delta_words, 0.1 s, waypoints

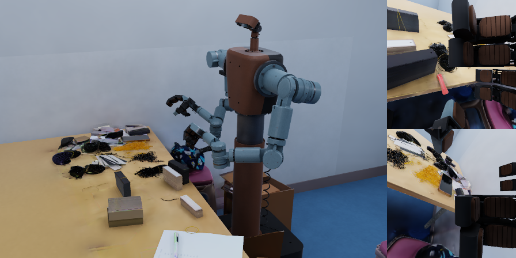R -113 711 2256, -74 61 -28, 35 0 -94, 100, tips -76 -56 119, -104 -169 115, -80 -183 111, -14 -81 61, 5 -92 53. L 0 787 1858, -51 84 -15, -56 -19 81, 34, tips -73 79 104, -75 123 111, -53 135 111, -12 83 62, 8 92 53. Camera 893, 0 34 94, 100 0 0

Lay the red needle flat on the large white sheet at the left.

R right 0 tipaway 0 open 1t500500500m500501500r500500500 L left 13 down 21 near 3 tipaway 0 open 4t500499501i500501500m500500500r500500499l500500500
